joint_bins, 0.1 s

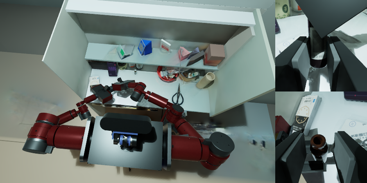R joints 150 -120 15 40 57 -37 -144, 427 161 103, 23 74 -63, 55 -64 -54, 29. L joints -78 -65 144 -118 20 25 -40, 407 178 75, 63 -67 -39, -65 -73 21, 17. Camera -30 -34 1184, 36 2 -93, 9 -100 2

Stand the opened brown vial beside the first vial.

129 125 128 123 131 130 125 97 128 128 128 128 128 128 128 43
